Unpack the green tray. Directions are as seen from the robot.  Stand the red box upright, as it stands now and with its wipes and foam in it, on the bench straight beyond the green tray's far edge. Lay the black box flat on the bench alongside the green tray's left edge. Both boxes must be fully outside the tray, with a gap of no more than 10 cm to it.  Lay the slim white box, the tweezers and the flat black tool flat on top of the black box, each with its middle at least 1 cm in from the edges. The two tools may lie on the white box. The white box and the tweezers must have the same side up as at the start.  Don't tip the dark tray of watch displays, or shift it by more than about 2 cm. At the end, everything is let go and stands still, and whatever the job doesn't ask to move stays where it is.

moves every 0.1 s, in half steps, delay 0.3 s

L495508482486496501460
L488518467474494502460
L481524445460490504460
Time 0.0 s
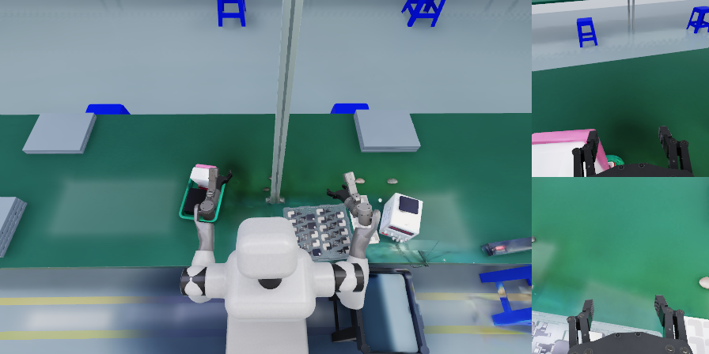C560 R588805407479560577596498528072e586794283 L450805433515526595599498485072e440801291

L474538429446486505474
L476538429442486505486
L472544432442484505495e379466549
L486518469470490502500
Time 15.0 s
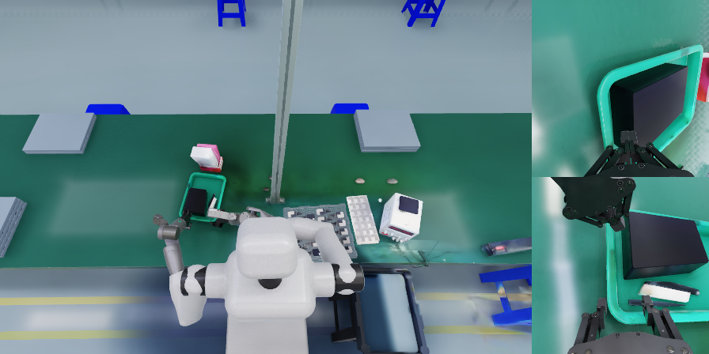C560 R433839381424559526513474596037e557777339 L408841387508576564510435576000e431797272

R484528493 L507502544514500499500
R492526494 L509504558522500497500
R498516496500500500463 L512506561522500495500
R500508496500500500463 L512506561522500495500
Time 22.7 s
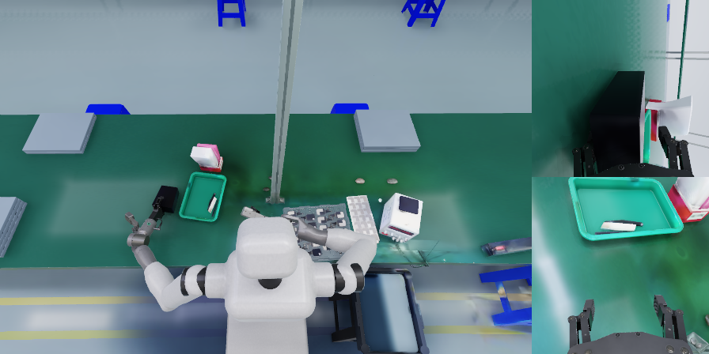C560 R477821376433560544536474590071e600775326 L371840402512546588506411546072e412790285

L494502468488500503500e490492473
L494494470486500503500e489490475
L494488470480500505500
L493488484488500505500
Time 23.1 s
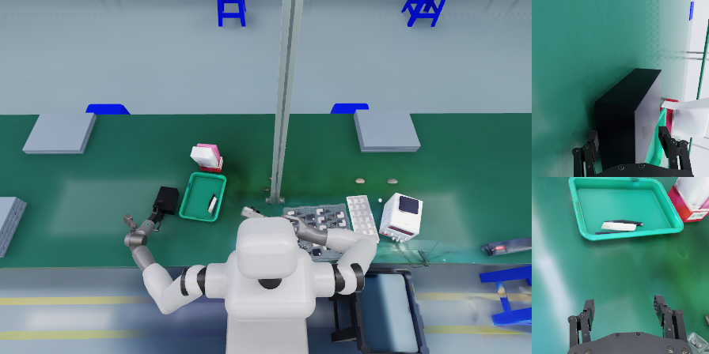C560 R477821376433560544536474590071e600775326 L370841397511555583506416554072e411790282

L496494496
L498504496
L498504498
L498504498
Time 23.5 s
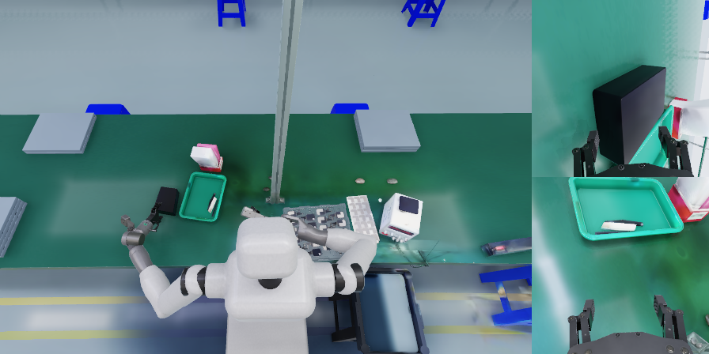C560 R477821376433560544536474590071e600775326 L369839393510561578508421561072e410789279

L498504498
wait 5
L512482495496510504500
L522464493493520510500
L544446493489536523481
L564442492484546529481
L582466501482550529488
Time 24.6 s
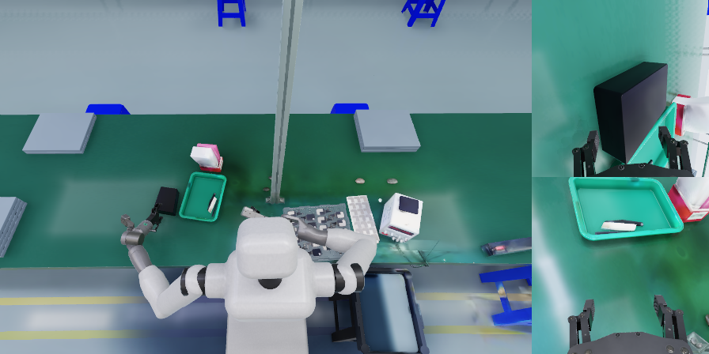C560 R477821376433560544536474590071e600775326 L371836392513564576515423563072e407787279

L593492511482550529500e453458513
L603510516482550529500e453456525
L605514516482550531500
L607518518482550529500
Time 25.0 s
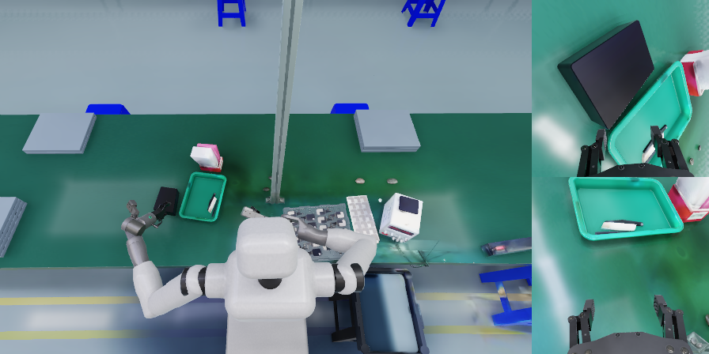C560 R477821376433560544536474590071e600775326 L387830392522577560550438560054e401781280

L607514522484552527500
L606512524484552529500e485474583
L606510526484550529500e493474595
L603512522484550529500
